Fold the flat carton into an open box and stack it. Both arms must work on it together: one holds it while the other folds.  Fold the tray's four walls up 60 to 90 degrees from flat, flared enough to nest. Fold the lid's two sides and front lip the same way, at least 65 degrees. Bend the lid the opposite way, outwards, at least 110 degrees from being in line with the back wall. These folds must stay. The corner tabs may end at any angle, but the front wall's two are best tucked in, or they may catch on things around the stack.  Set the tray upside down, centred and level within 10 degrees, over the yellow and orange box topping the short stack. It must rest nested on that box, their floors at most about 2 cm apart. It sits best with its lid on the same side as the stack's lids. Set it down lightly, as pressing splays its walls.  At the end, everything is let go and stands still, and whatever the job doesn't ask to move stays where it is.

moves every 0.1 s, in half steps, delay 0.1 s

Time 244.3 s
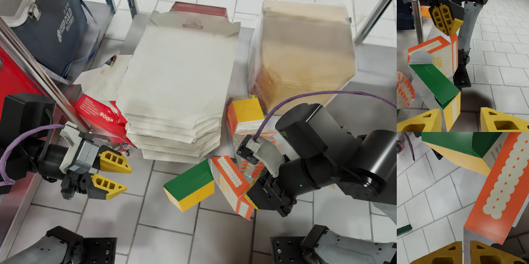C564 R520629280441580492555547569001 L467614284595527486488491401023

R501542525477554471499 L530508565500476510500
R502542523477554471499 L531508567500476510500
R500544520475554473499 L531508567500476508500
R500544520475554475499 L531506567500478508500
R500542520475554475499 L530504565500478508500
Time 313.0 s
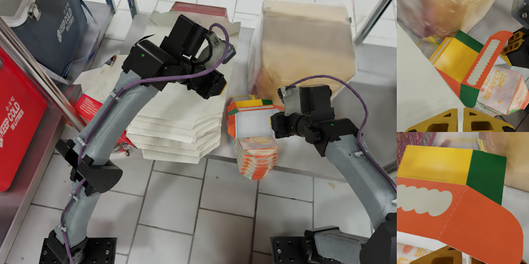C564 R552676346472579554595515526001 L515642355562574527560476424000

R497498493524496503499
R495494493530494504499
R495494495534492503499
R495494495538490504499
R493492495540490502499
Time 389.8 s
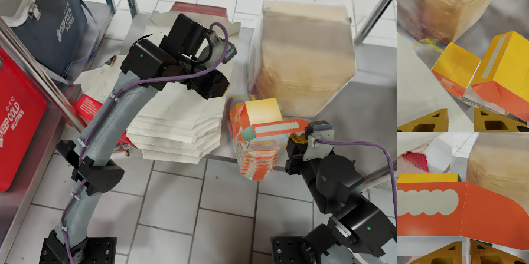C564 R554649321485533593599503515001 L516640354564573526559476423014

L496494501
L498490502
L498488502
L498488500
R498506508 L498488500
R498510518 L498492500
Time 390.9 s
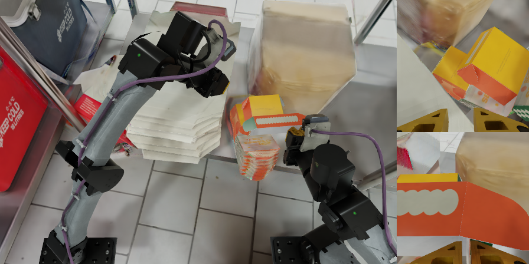C564 R556656330491536593600503509001 L516638354565571527559476423014

R473522566507488504499 L498510500
R473528554508488502499 L498510500
R473528542510488502499 L498510500
R478518526508488502499 L498508500
R482510517510490502499 L498508500
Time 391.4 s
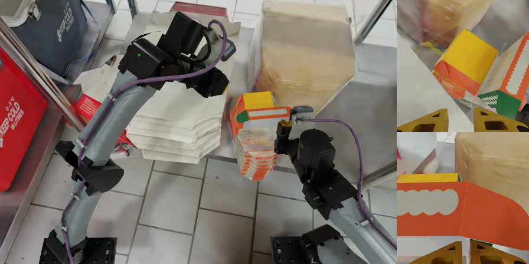C564 R554667339490539592599503510001 L516638354564572527559476423014

R483508513510492502499 L498508500
R484518509506492501499 L500508500
R484514507504492501499 L500506500
R484508507504492501499
R484506507504492501499
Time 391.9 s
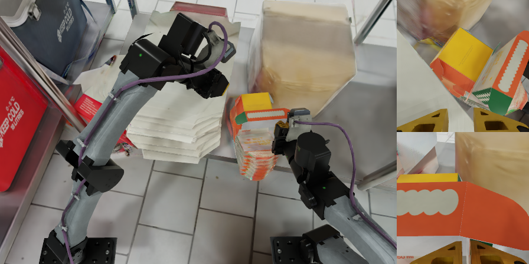C564 R554670341489536593599504510001 L516640354564573526559476423014

R485514505502492500499
R485516503500492498499
R485514503500492498499
R485512503500492500499
R485510503502492500499
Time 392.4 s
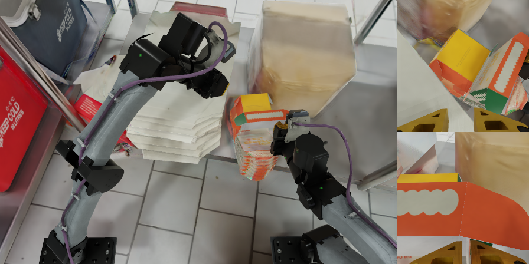C564 R554672341489536593599504510001 L516640354564573526559476423014

R485506503500492500499
R487502504500492498499
R487500504500492498499
R487500504500492500499
R487500504500492500499
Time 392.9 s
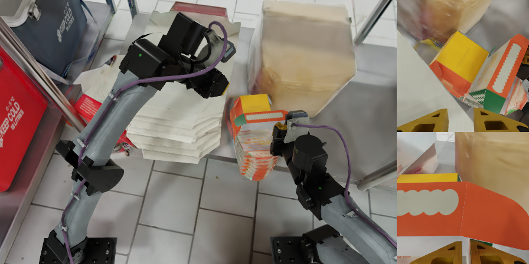C564 R553673341489536593599504510001 L516639354564572526559476423014

R487500502500492498499
R491498502
R496496501
R498496502
hold
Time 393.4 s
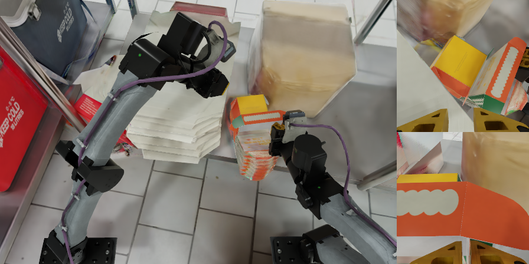C564 R552674341486536592599503514001 L516639354564572527559476423014

hold
hold
hold
R500496500
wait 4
R500500502
R500504502498500502499
R500508502
R502512502495502503499
R502514502493502503499
R502514502493502503499
R502514502493502503499
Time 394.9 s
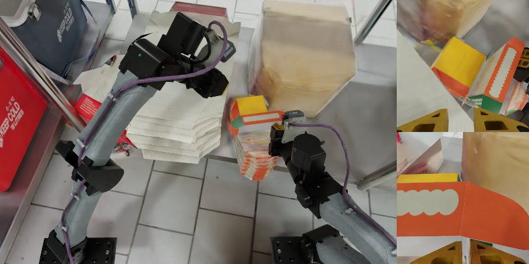C564 R552675341486538592599502514001 L516639354564572527559476423014

R502512502493502503499
R500508502495502503499
R500506502495502503499
R500506500
R500504500
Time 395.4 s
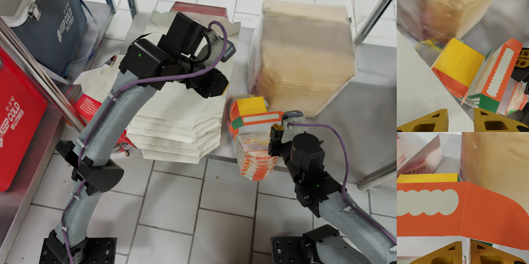C564 R552676342487539591599502514001 L516639354564572527559476423014

R500504500
R500506500
R500508498
R500508498
R500506498
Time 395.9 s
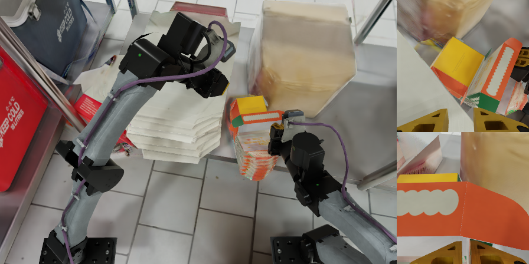C564 R552676342487539591599504513001 L516639354564572527559476423014

R500504498
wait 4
R500502500
hold
R500504500500498500499
R500506500
R500506500
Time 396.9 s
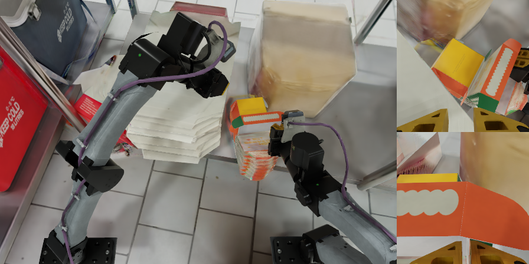C564 R552677342487540590599504513001 L516639354564572527559476423014

R502508500498498502499
R502506500
R500504500
R498504498
R498504498
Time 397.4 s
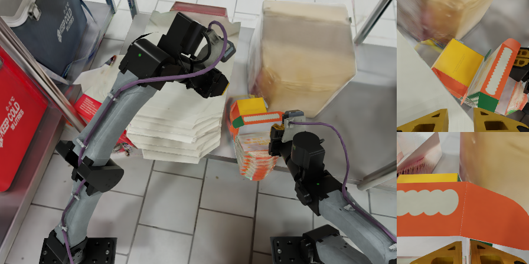C564 R552677342486541590599505513001 L516639354564572527559476423014

R498504498
R500504498
R500504498
R500504498
R502504498
R502504498
R502504498
R500504498
hold
R500504498500500498517
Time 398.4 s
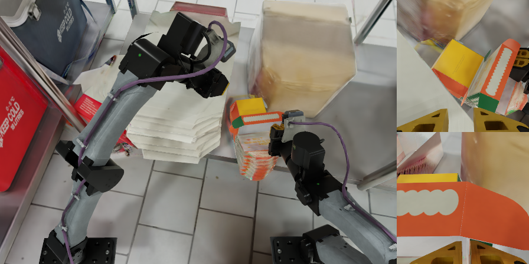C564 R552677342485541590599505514001 L516639354564572527559476423014

R500504498500500498517
R500502498500500498512
R500500500
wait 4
R502494490
R504490480
R507482465
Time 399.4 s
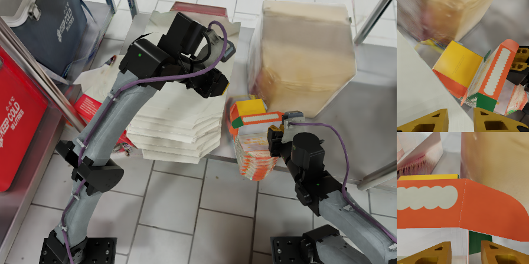C564 R553677341485541590599505514017 L516639354564572527559476423014

R509480453
R509484445
R511492443491502496500
R517494446489504496500
R518490451487506495500
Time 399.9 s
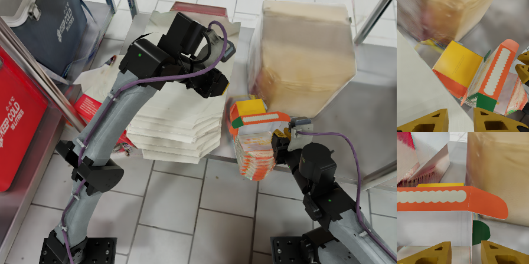C564 R553670332482536592598506517017 L515639354564572527559476423014

R516478458489506496500
R515462464491506496500
R514448470495506497500
R514444472494506499500
R513454476494506499500
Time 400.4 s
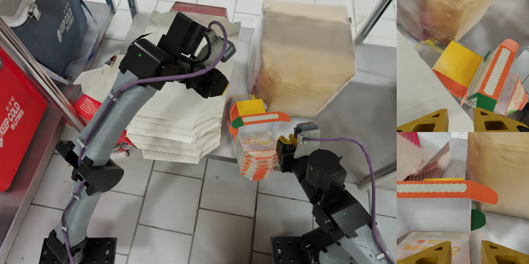C564 R554663326482538591598505517017 L515639354564572527559476423014

R515462478494508499500
R513478484495508497500
R513486488496506497500
R512486490498506500500
R512484492500506500500
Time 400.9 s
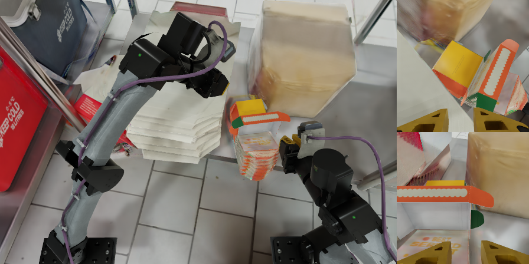C564 R554660325483541590598505517017 L516639354564572527559476423014

R511482494500506500500
R511480496502506500500
R509482496502506500500
R507490497
R502498498
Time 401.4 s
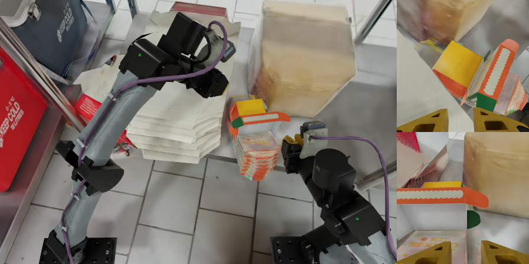C564 R555658324485540590599505514017 L516639354564572527559476423014

hold
hold
hold
hold
hold
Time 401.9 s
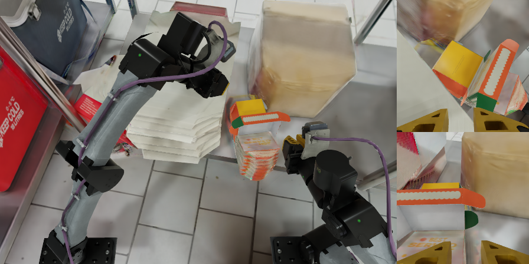C564 R556658323486540590599505514017 L516639354564572527559476423014

hold
hold
hold
hold
hold
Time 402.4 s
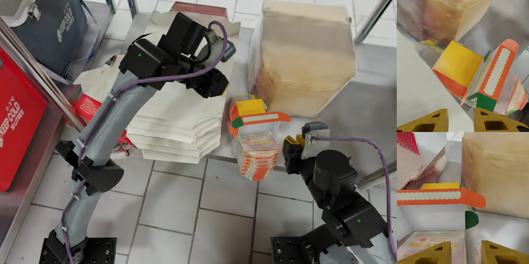C564 R556658323486540590599505514017 L516639354564572527559476423014

hold
hold
hold
hold
hold
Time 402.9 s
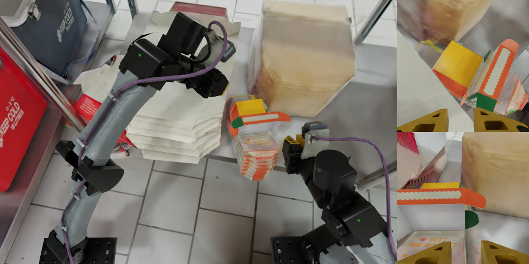C564 R556658324486540590599505514017 L516639354564572527559476423014

hold
hold
hold
hold
hold
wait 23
done
